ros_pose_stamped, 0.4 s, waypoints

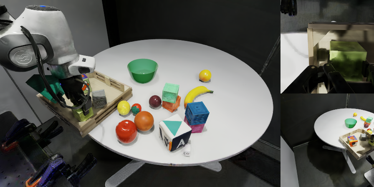R 367 -4 60, 0 1 -100, -3 100 1, 48. Camera 190 -448 487, 58 50 -65, 63 -77 -3
pose: {position: {x: 0.3665, y: -0.0042, z: 0.0603}, orientation: {x: 0.017, y: -1.000, z: -0.003, w: 0.000}}
gripper: {position: 0.0483}

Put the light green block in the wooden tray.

pose: {position: {x: 0.3671, y: -0.0054, z: 0.0467}, orientation: {x: 0.017, y: -1.000, z: -0.001, w: 0.000}}
gripper: {position: 0.0075}
